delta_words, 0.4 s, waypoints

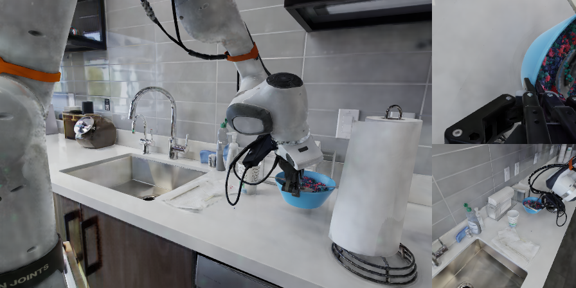R 232 273 651, 28 87 40, 48 -49 73, 4. Camera 370, 1 21 98, 100 -3 0

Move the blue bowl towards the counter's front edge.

R left 99 down 4 near 83 tipnear 1 ccw 21 tipleft 1 close 3
